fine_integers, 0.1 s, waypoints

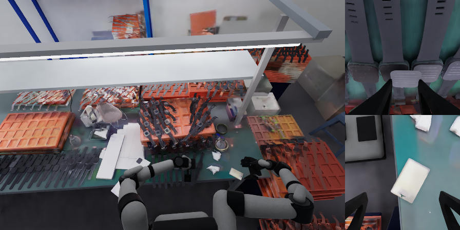R 331 -437 102, 4 49 -87, 100 -8 0, 89. L 421 -80 35, 33 -1 -94, 7 100 1, 32. Camera -47 31 1179, 63 -3 -78, -6 -100 -1
33076,-43651,10167,-20139,-18627,-5348,8924,42139,-7960,3500,1069,28032,14,3226

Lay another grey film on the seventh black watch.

33127,-43697,10254,-20023,-18768,-5274,8926,42575,-8962,3274,947,27896,17,2672
